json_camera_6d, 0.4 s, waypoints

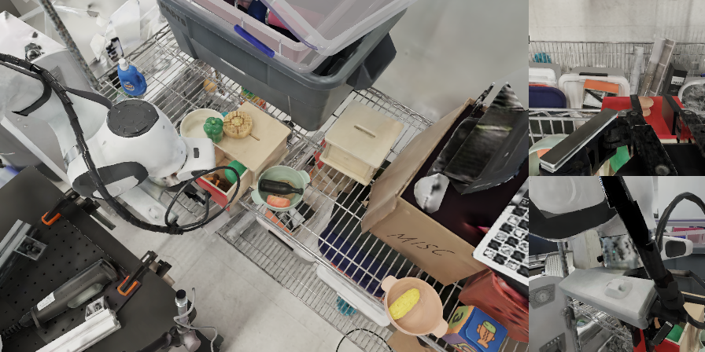R -161 45 855, 9 38 92, -80 -53 30, 27. Camera 891, -1 -46 -89
{"arm": {"position": [-0.161, 0.045, 0.855], "rotation": [-0.597, 0.760, -0.257, -0.798, -0.526, 0.296], "gripper": 0.027}}

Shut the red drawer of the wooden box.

{"arm": {"position": [-0.162, 0.074, 0.913], "rotation": [-0.601, 0.743, -0.295, -0.798, -0.535, 0.278], "gripper": 0.000}}
